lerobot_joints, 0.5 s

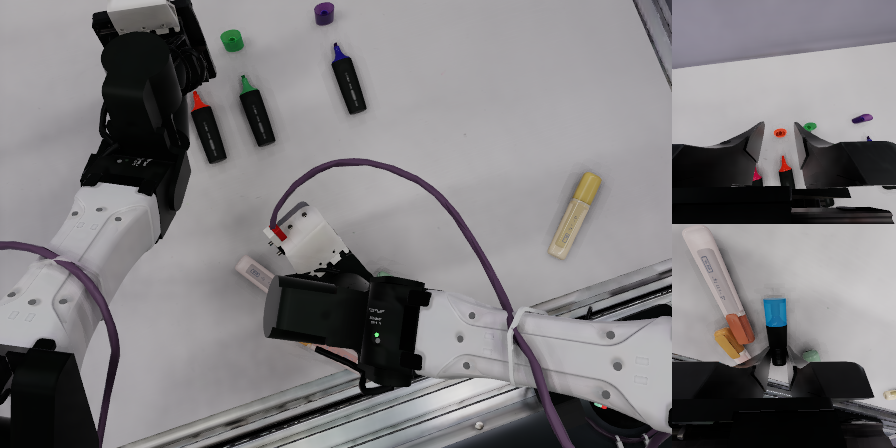R joints 61 101 59 -31 13 37, 171 -16 16, 33 14 -94, 39 -92 0, 26. L joints -27 121 76 23 -16 -7, 540 82 98, 92 -16 -35, -16 -99 1, 49. Camera 174 -1 734, 13 -5 -99, -32 -95 0
{"right_j1.pos": 61.5, "right_j2.pos": 101.2, "right_j3.pos": 59.1, "right_j4.pos": -31.4, "right_j5.pos": 13.4, "right_j6.pos": 37.3, "right_grip.pos": 29, "left_j1.pos": -27.4, "left_j2.pos": 120.8, "left_j3.pos": 76.4, "left_j4.pos": 22.9, "left_j5.pos": -15.9, "left_j6.pos": -6.7, "left_grip.pos": 55}

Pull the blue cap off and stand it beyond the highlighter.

{"right_j1.pos": 61.0, "right_j2.pos": 97.5, "right_j3.pos": 65.6, "right_j4.pos": -41.5, "right_j5.pos": 12.1, "right_j6.pos": 36.9, "right_grip.pos": 10, "left_j1.pos": -26.1, "left_j2.pos": 117.7, "left_j3.pos": 69.1, "left_j4.pos": 30.0, "left_j5.pos": -2.2, "left_j6.pos": 10.7, "left_grip.pos": 56}
